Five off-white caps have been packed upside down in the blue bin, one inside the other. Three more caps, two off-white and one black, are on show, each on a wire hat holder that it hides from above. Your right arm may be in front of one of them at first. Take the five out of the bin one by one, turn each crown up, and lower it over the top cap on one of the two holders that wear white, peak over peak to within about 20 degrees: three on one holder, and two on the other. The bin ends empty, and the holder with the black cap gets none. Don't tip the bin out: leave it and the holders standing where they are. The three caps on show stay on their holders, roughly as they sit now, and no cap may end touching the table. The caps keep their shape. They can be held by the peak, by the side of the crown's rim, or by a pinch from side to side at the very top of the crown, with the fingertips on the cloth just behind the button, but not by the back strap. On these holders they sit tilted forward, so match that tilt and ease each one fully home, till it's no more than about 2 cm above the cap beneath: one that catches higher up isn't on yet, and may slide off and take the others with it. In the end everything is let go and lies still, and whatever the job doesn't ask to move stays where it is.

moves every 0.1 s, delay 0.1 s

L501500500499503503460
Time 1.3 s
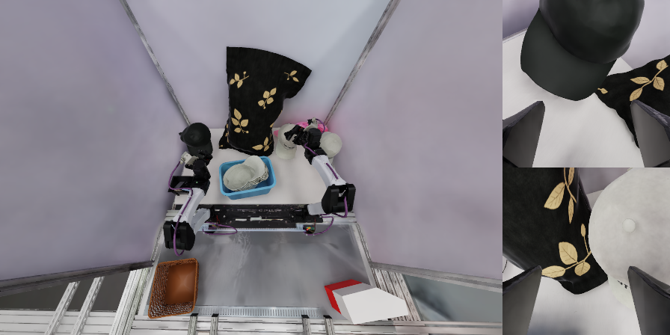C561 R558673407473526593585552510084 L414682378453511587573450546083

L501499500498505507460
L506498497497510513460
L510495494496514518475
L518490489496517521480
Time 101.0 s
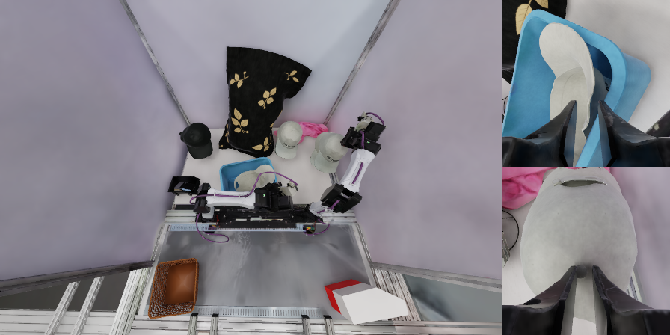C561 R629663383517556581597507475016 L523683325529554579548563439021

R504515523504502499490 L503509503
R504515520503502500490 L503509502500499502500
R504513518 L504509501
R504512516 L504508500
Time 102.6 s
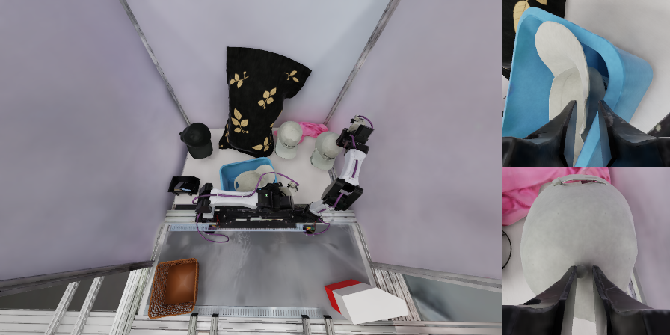C561 R631673393519551584596506474016 L523686326526555579547565440021

R500505502 L500498500
R500503500 L500498500
R500502499 L500498500
R500502499 L500498500
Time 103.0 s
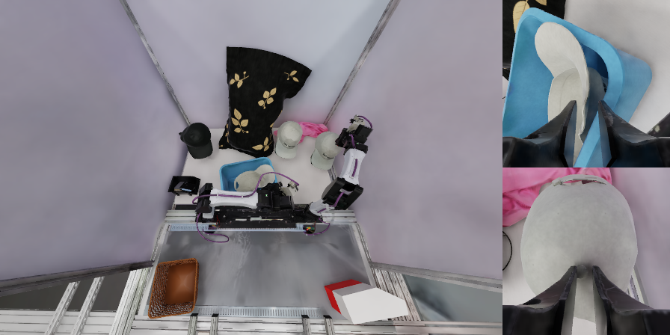C561 R631674394519552583596507473016 L524686326527555579547564440021

R500502499
R500502499
R500502499 L500498500
R500502499
R500502499
R500502499
hold
hold
hold
hold
R500502499
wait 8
R500500499500500500515 L499501503500499501500
R500499499500500500515 L498502505
R501497498500500500514 L497504508500498502500
R500494498 L496506509500497503500
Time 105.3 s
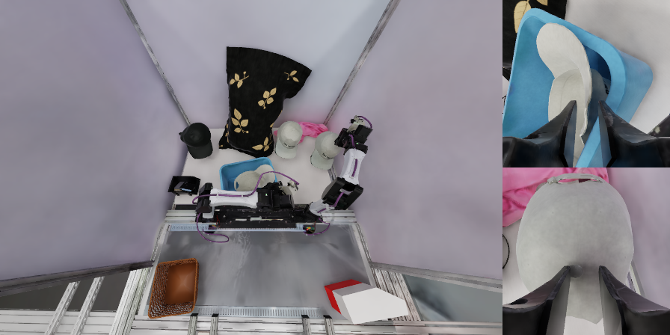C561 R631674393521552583596506472029 L523686327526555580548564440021

R499494499 L497506507500498503500
R498491498 L498507505500499503500
R497488497 L499509504500499504500
R497487497 L499510504500499504500
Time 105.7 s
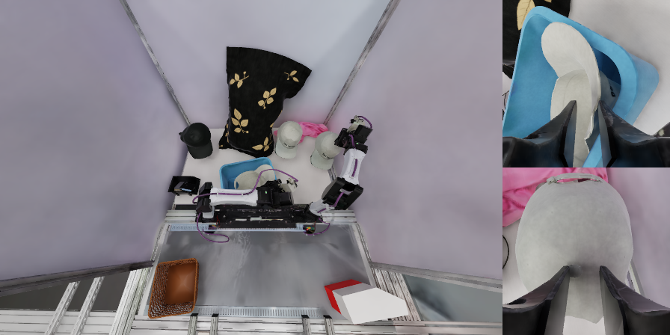C561 R631674393521553582596506472030 L523686330524555580550564441021

R497486498 L499511504500499504500
R498484500502498499500 L500512504500499505500
R499483501503498499500 L501513502500500505495
R500482503504498498500 L501513500500500505495
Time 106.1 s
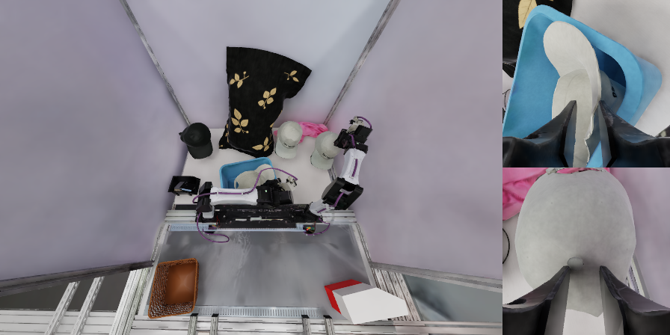C561 R631676391520556581595507471030 L522686331523555581551564442020

R501481504505497498500 L502513499500501505492
R501480504505497498500 L502514498500501505495
R501482504505498498500 L502514498500501505485
R500487503504498499500 L502514498500501505488
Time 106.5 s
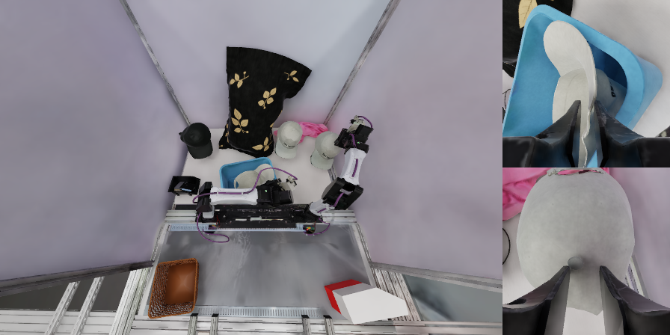C561 R631673392520555581596507471030 L522686331523555581551564442009

R499494502 L503514498500501505495
R499496502 L502514498500501505500
R500496501 L502513498500501505500
R500497501 L501510499500501504500
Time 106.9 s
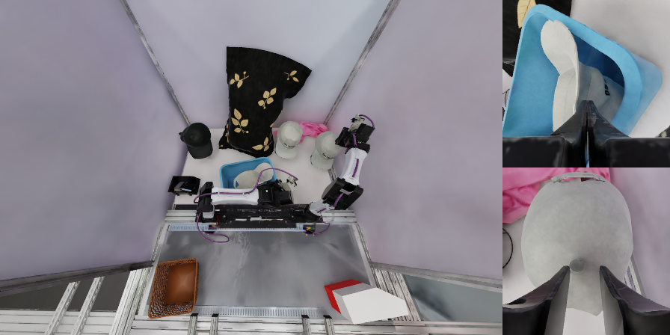C561 R631672392519553582596507473030 L522687331522555581550565442000

L500505499
L499503500
L499502500
L499502500
hold
L499502500
hold
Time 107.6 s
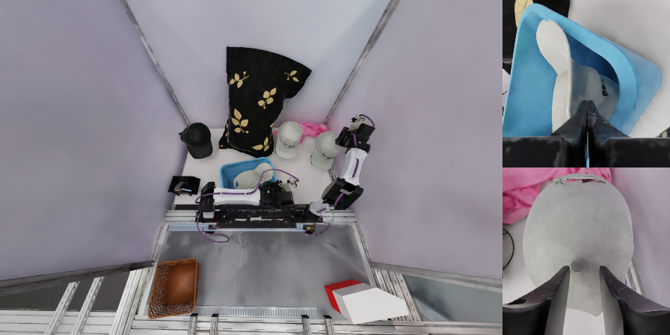C561 R631671392519553583596508473030 L523689331521555581548566442000

hold
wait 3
L499497496
L498494492
L497492490499501498514
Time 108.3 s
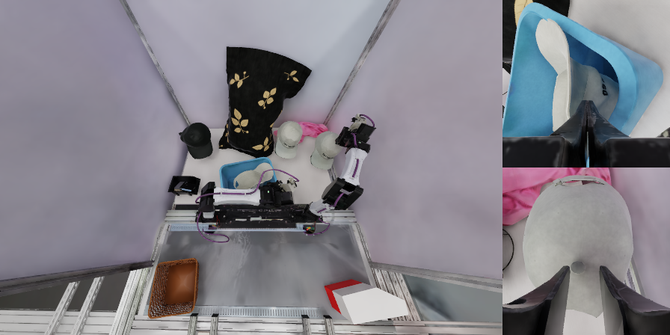C561 R631671393519552583596507474030 L522689331521556580547566442000

L497489488498502496512
L497486491497503493524
L496482493496503491513
L496479495496504489510
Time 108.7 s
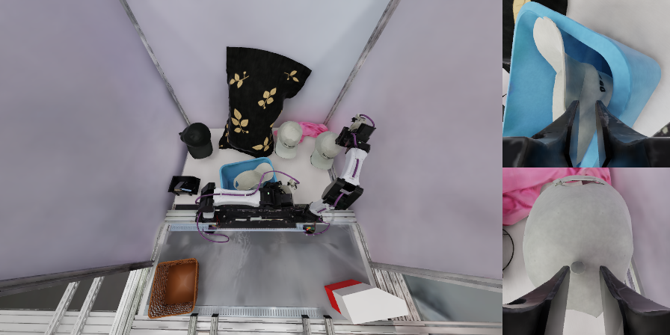C561 R631671393519552583596507474030 L522689330521556580546567441020

L498475496495505487500
L499476498495506487500
L500478500494506488500
L501483502495506489500
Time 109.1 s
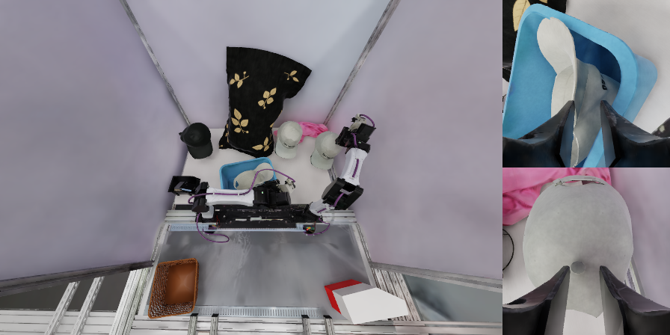C561 R631671393519552583596507474030 L521685329529556578548562438025

L501487506495505491500
L501490505496504492500
L502489502497503493500
L502489499497502494500
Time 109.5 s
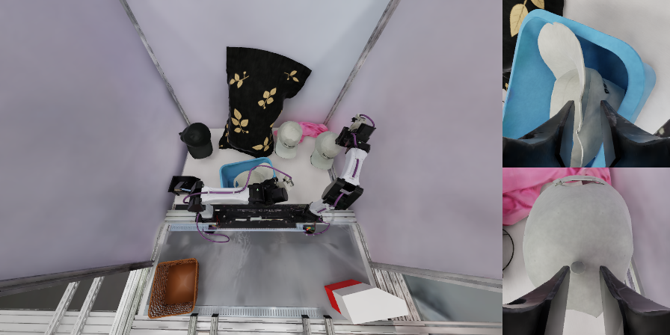C561 R631671393519552583596507474030 L521685331533556576549558435025

L502488498498502494500
L501488498498502494500
L501488498498502494500
L500489498498501495500
